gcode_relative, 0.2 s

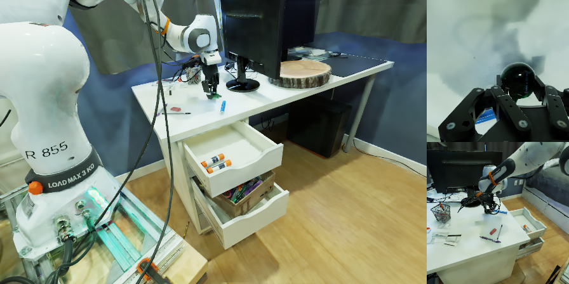R 679 203 36, 3 2 -100, 97 26 3, 50. Camera -33 -487 432, 58 59 -57, 66 -74 -9

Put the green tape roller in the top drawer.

G91 G1 X-0.4 Y-0.2 Z-0.5 A0.0 B0.2 C-0.1 S9.0
